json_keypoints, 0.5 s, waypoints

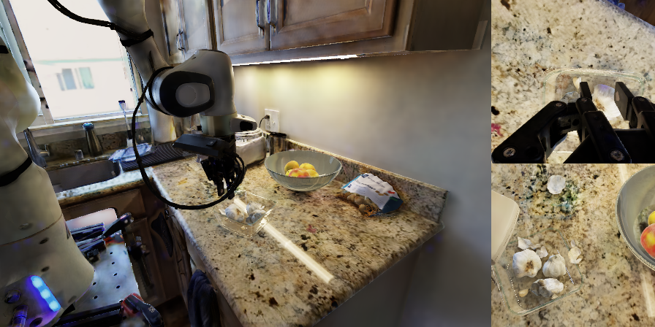R 391 20 151, 1 0 -100, -37 93 -1, 30. Camera 123 -492 464, 51 77 -37, 82 -57 -5
{"arm": {"points": [390.0, 20.2, 270.8, 400.4, -3.3, 151.0, 381.8, 42.9, 150.7]}}

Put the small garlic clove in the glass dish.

{"arm": {"points": [393.2, 21.7, 272.5, 402.8, -1.0, 152.5, 384.5, 44.6, 152.5]}}
